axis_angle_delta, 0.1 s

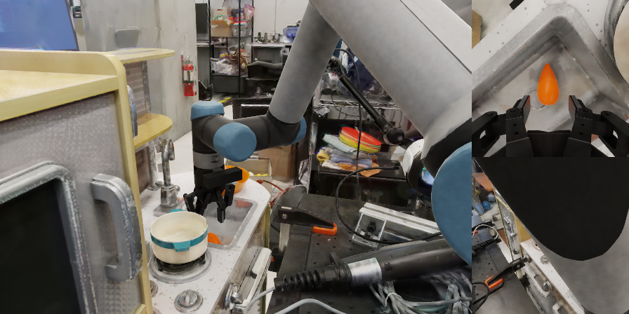R 572 -289 15, 0 0 -100, 57 82 0, 49. Camera 224 410 483, 35 -87 -36, -93 -37 0

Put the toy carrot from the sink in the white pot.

position: -0.1 -0.3 -0.5; rotation: 0.44 0.89 -0.13 0.2; gripper: 4.9
